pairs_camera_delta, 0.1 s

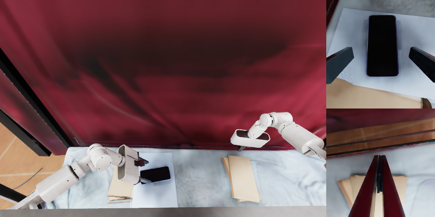R 456 243 926, 3 61 79, 99 11 -12, 0. L -83 327 803, 57 51 65, 18 69 -70, 94. Base. Camera 866, -1 -71 -70

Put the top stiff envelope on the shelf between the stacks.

R: position x=+0 y=+0 z=+0 rotation rx=-0.1 ry=+0.1 rz=+0.0 | L: position x=-1 y=-1 z=-1 | base forward=+0 left=+0 turn_left=+0.0
